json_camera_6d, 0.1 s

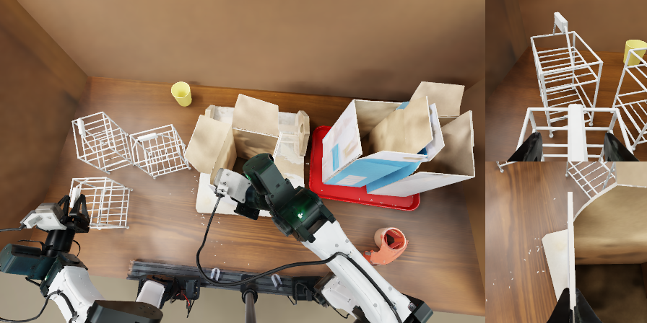R -27 82 633, -60 3 80, 32 -91 27, 2. L -478 108 687, -4 -85 52, 100 -5 0, 41. Camera 924, 0 -32 -95
{"right": {"position": [-0.027, 0.082, 0.633], "rotation": [-0.736, -0.416, -0.534, 0.315, -0.909, 0.274], "gripper": 0.002}, "left": {"position": [-0.478, 0.108, 0.687], "rotation": [-0.024, -0.524, -0.851, 0.999, -0.051, 0.003], "gripper": 0.041}}

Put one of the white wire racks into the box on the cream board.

{"right": {"position": [-0.030, 0.084, 0.636], "rotation": [-0.721, -0.427, -0.545, 0.299, -0.902, 0.312], "gripper": 0.000}, "left": {"position": [-0.478, 0.108, 0.687], "rotation": [-0.024, -0.524, -0.851, 0.999, -0.051, 0.003], "gripper": 0.041}}
